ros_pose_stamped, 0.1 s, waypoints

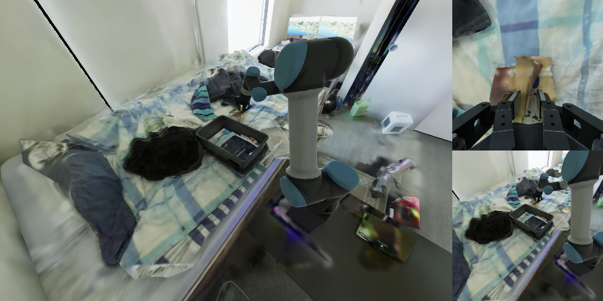R 671 -206 116, 25 2 -97, -96 -8 -25, 22. Camera 63 505 769, 48 -44 -76, -70 -71 -4
pose: {position: {x: 0.6713, y: -0.2058, z: 0.1164}, orientation: {x: -0.731, y: 0.670, z: -0.086, w: 0.094}}
gripper: {position: 0.0221}

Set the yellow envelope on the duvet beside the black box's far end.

pose: {position: {x: 0.6704, y: -0.2050, z: 0.1085}, orientation: {x: -0.731, y: 0.669, z: -0.089, w: 0.096}}
gripper: {position: 0.0000}
